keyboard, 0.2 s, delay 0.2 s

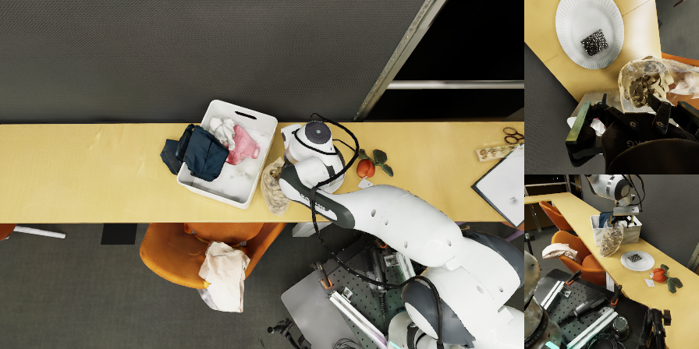R 82 993 342, -16 98 7, -41 -1 -91, 88. Camera 1182, -1 95 30, 100 1 0

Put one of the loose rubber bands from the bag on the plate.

> d2 f4 w3 i2 e3 l1
